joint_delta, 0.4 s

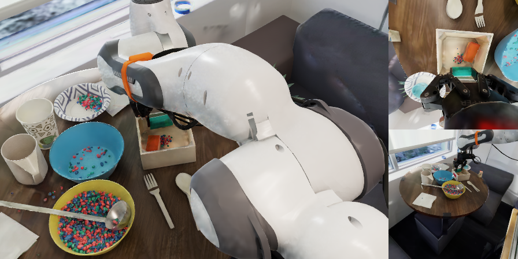R joints -8 40 -8 -75 6 116 9, 724 -173 60, 2 1 -100, 43 90 1, 59. Camera 130 184 787, 53 -41 -74, -63 -78 -2

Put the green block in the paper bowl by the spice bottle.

R505480438545498462686460
